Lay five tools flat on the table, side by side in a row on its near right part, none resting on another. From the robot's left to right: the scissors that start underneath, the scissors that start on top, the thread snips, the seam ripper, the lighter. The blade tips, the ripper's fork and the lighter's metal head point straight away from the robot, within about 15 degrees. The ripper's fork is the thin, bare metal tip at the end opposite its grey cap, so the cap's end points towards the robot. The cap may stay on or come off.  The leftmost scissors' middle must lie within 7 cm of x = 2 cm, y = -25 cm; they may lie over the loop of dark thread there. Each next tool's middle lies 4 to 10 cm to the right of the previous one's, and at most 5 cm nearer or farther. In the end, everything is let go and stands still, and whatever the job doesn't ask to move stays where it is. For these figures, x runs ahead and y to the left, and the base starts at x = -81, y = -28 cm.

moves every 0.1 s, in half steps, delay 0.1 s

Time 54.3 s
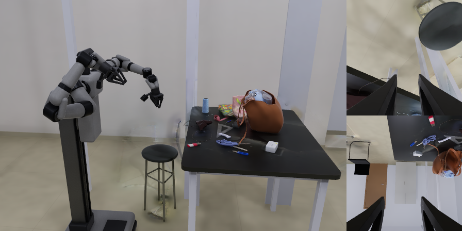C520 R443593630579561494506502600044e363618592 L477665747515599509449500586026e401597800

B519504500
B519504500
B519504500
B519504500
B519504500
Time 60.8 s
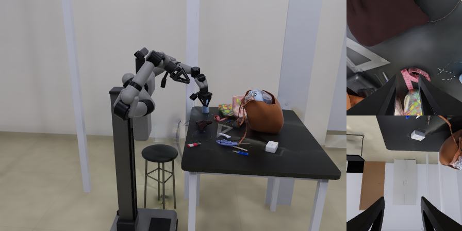C520 R524593637579561494506502600044e445618598 L558665754515599509449500586026e482597807

B519504500
B519504500
B519504500
B519504500
B519504500
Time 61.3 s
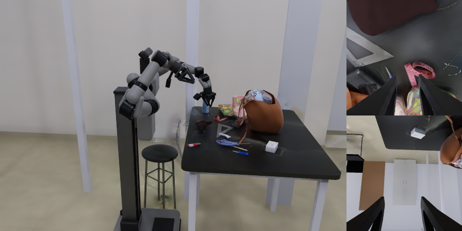C520 R530593637579561494506502600044e450618599 L564665754515599509449500586026e488597807

B519504500
B519504500
B519504500
B519504500
B519504500
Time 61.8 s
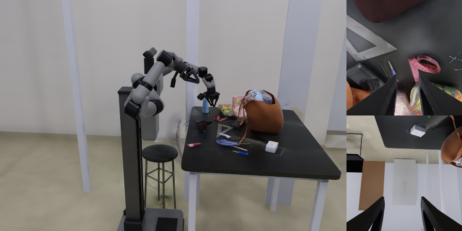C520 R537593638579561494506502600044e457618599 L571665755515599509449500586026e495597808

B519504500
B519504500
B514503500
B509502500
B505502500
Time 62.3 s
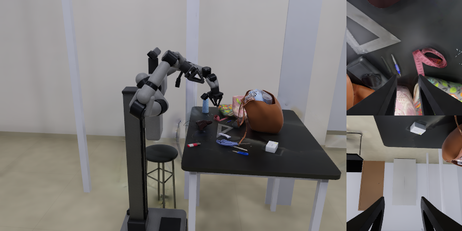C520 R542593638579561494506502600044e462618600 L576665755515599509449500586026e500597808

hold
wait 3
R502500498e500498500
R504500496e500498500
R508502493e502498500
R513506491502502502500e504496498
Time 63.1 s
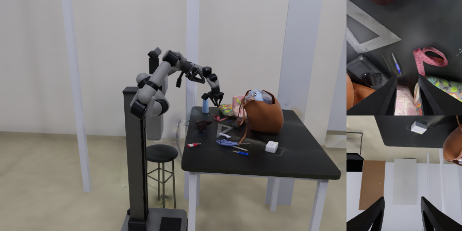C520 R543593638579561493507502600044e463618600 L577665755515599509449500586026e501597808

R517506487502502504500e506496498
R519506487502504504500e508496497
R525508482504504504500e508496497
R527510482504504504500e510496495
R528512478504506506500e512496495
